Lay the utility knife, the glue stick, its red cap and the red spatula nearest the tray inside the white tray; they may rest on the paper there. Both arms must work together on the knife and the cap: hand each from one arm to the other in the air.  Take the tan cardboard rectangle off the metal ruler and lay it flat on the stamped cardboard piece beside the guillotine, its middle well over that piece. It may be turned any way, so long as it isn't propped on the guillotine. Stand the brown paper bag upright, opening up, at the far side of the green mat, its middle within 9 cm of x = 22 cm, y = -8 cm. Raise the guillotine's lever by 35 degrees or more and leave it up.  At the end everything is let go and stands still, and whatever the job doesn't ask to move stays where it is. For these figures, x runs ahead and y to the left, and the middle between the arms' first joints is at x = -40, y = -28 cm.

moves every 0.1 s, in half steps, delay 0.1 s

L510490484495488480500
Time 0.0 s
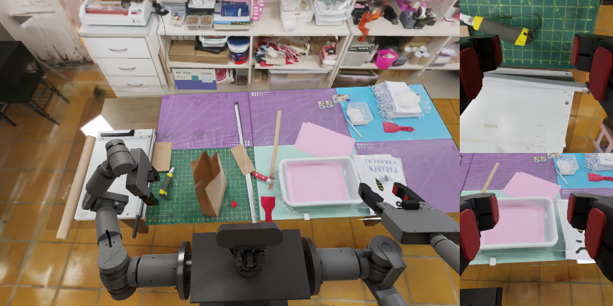C560 R637729342502564577600499498106e615695201 L401795371502600504501504400106e361733334

R501504497 L515482471493474461500
R501504497 L516476464490470456500e414502421
L521474459490470454500e414500410
L523468459489470452500
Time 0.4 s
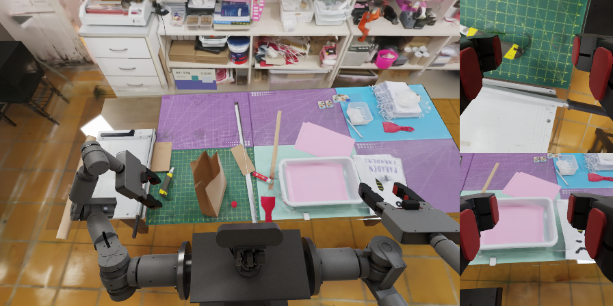C560 R637729342503564577600499498106e615695201 L406791365528596501516497401106e352735325

L522466457487472453500
L519460456488470455500
L518456454486470456500e470538408
L517450452484470457500e481544412
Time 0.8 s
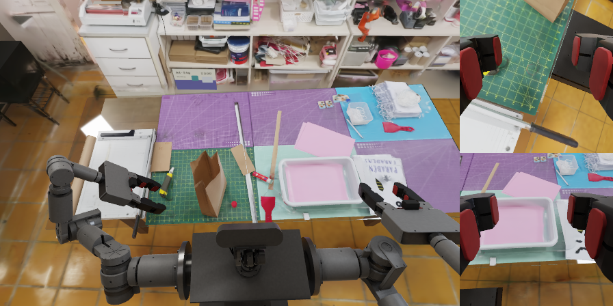C560 R637729342502564577600499498106e615695201 L412781354562579503534477409106e342743305

L516448453485468458500
L510444451486468460500
L508440450483466459500
L502430453482464462500
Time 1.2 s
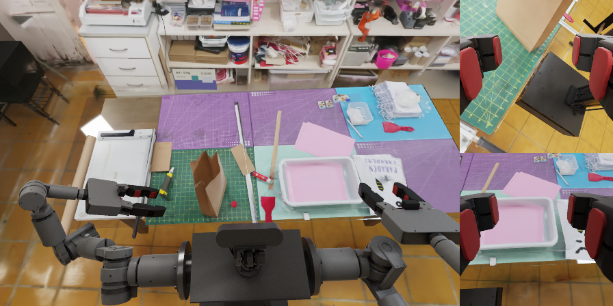C560 R637729342502564577600499498106e615695201 L415768345581557513544456422106e341753289

L497424451481464465500
L494422454480466476500e499508436
L492418460477466484500e484480441
L496416469475468498500
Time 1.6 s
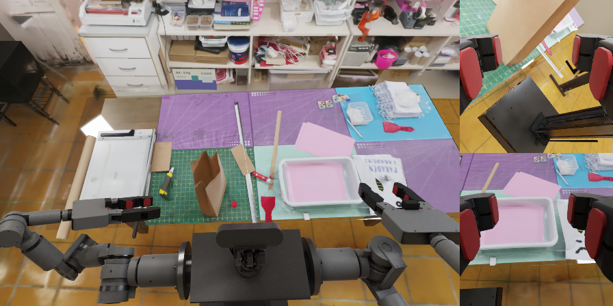C560 R637729342502564577600499498106e615695201 L414754337586545526550438440106e343757278

L501418473471472509500
L512426483472476520500
L521434493475478527500
L529446502479482532500
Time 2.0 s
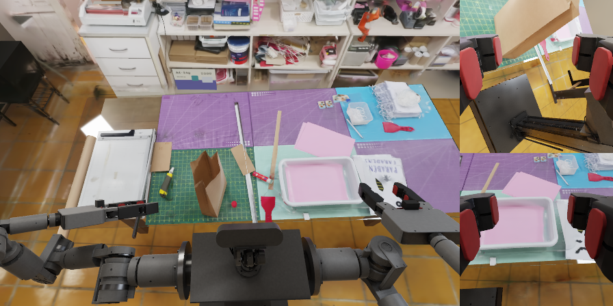C560 R637729342502564577600499498106e615695201 L416737332575557532566433465106e334736274

L536454507484484532500
L543466513489486534500
L550472517494490534500
L556480520498494534500
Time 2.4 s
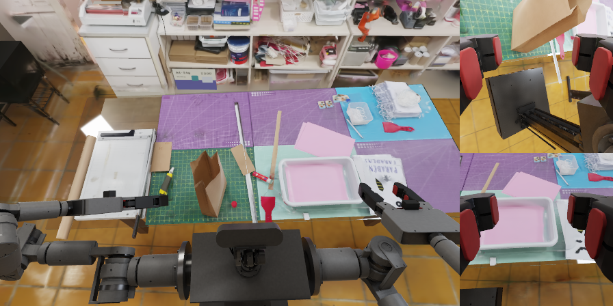C560 R637729342502564577600499498106e615695201 L425729333556577532583448480106e334699275

L561484522501496535500
L570488522504498533500
L578494521507502534500
L585500518510506535500
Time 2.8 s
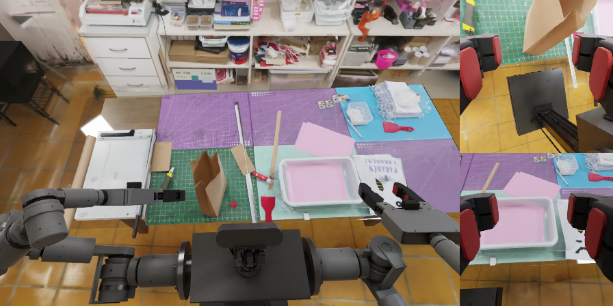C560 R637729342502564577600499498106e615695201 L440726338532588534594473481106e354664275

L592502517510508535500
L598506516512508534500e656412518
L602508514513510533500e664434521
L561508507507506519500
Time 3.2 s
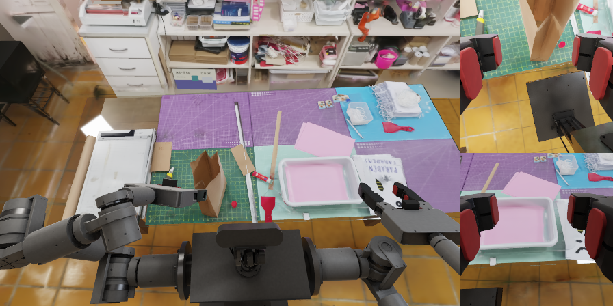C560 R637729342502564577600499498106e615695201 L461727341512591540597499474106e380645276

L516502501
L500498500
hold
hold
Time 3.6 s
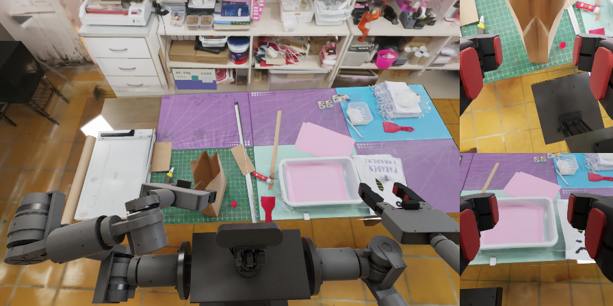C560 R637729342502564577600499498106e615695201 L463727341511591541596501474106e389642278

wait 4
L504530514
L508558527
L510568531
L510568531e497506541
L509564529e500506542
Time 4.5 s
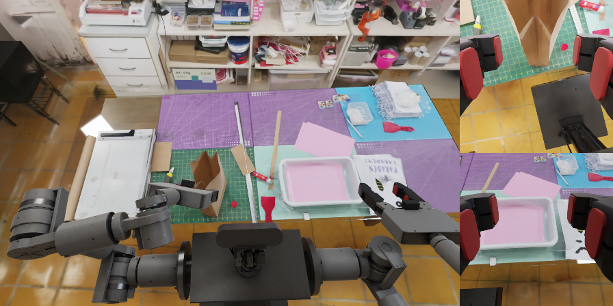C560 R637729342502564577600499498106e615695201 L464741347510591541597501474106e389643282

L508560527
L507550523
L507538519
L502520510500502500460
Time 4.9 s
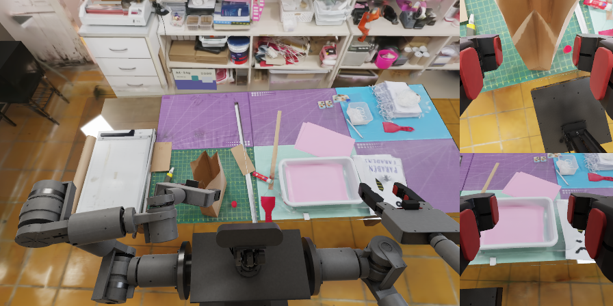C560 R637729342502564577600499498106e615695201 L466750352510591541596501474106e390643288

L504506503500502500460
L500502500500500500460
L500502500500500500460
L501502502500500500460
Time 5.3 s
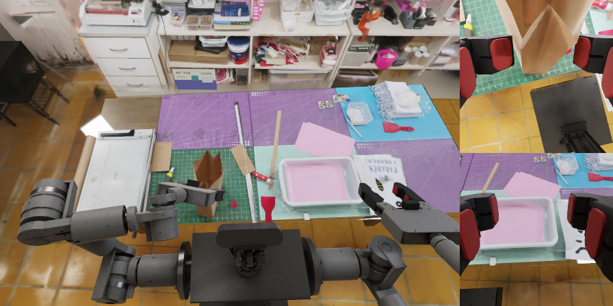C560 R637729342502564577600499498106e615695201 L466752352511591541596501473058e390644289

L501502502500500500460
L501504502500500500460
L501504502
L501504502
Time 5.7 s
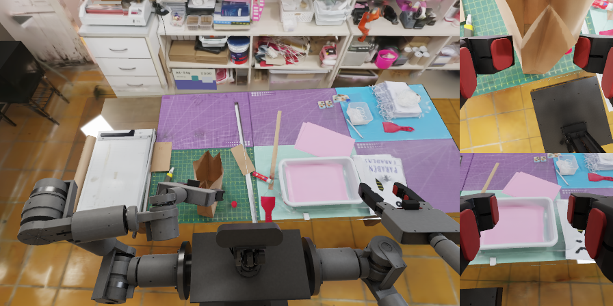C560 R637729342502564577600499498106e615695201 L466753353511591541596501473058e390644289

Le497504512
L500482500e495504509
L500462500
L499456498
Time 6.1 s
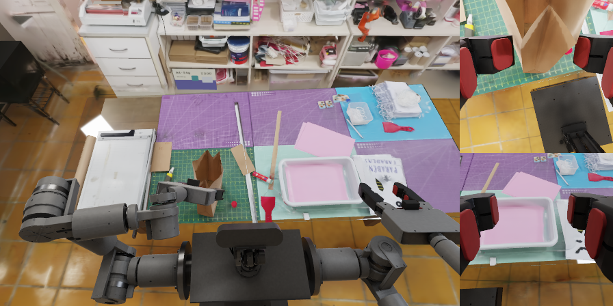C560 R637729342502564577600499498106e615695201 L466751353510591541596501474058e390644290

L499454498
L500474500
L500494500
hold
